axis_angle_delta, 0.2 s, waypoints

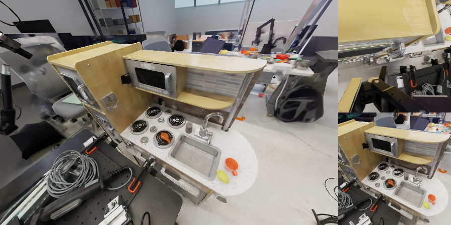R 362 374 504, 44 -49 -75, -16 -87 47, 87. Camera 291 -296 574, 58 44 -68, 55 -83 -7

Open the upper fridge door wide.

position: 0.2 -0.6 -0.8; rotation: -0.54 -0.45 -0.71 0.1; gripper: 8.1
